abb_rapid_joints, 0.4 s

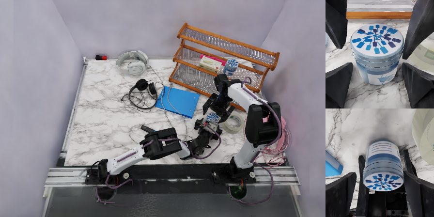R joints 9 101 71 -58 0 49, 290 -229 61, 3 1 -100, -64 -77 -2, 78. L joints -75 148 80 69 -46 -1, 274 -226 18, 88 -48 1, -48 -88 2, 86. Camera -167 45 956, 49 -1 -87, -1 -100 1
T_ROB_R: MoveAbsJ [8.8,100.9,71.2,-58.1,0.0,48.7], vmax, fine, tool0;
T_ROB_R: g_MoveTo 78.3;
T_ROB_L: MoveAbsJ [-74.5,147.9,79.7,69.4,-46.4,-0.6], vmax, fine, tool0;
T_ROB_L: g_MoveTo 86.3;

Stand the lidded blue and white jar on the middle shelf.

T_ROB_R: MoveAbsJ [9.5,98.3,73.8,-63.6,1.5,49.4], vmax, fine, tool0;
T_ROB_R: g_MoveTo 83.9;
T_ROB_L: MoveAbsJ [-76.9,144.1,73.5,73.3,-48.5,1.0], vmax, fine, tool0;
T_ROB_L: g_MoveTo 87.2;
